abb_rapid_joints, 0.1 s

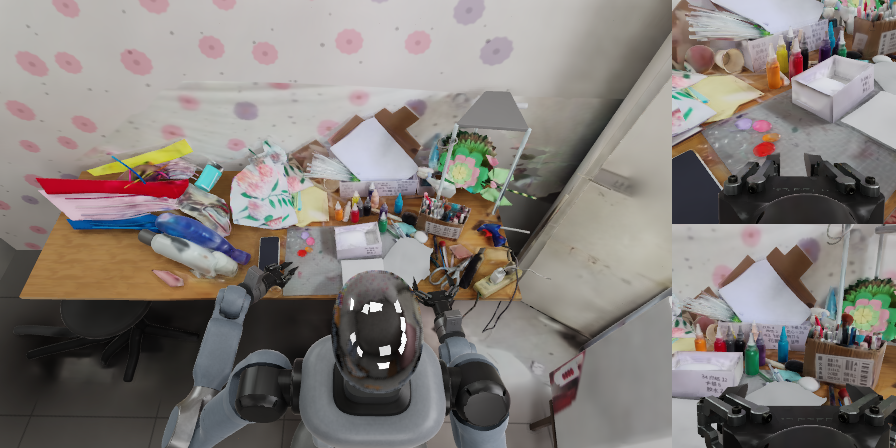R joints -97 79 34 127 8 -13 -4, 429 -223 149, 96 12 -25, 13 -99 4, 103. L joints 72 -51 -33 -105 -18 26 35, 498 236 79, 69 -50 -52, -61 -79 -5, 27. Camera -187 42 1341, 56 3 -82, 2 -100 -3
T_ROB_R: MoveAbsJ [-96.6,79.1,33.9,126.7,7.5,-12.7,-3.7], vmax, fine, tool0;
T_ROB_R: g_MoveTo 103.2;
T_ROB_L: MoveAbsJ [71.8,-51.5,-33.2,-105.0,-18.5,26.1,34.5], vmax, fine, tool0;
T_ROB_L: g_MoveTo 26.6;

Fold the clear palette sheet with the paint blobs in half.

T_ROB_L: MoveAbsJ [60.3,-45.6,-24.9,-95.2,-18.2,25.5,42.7], vmax, fine, tool0;
T_ROB_L: g_MoveTo 25.8;
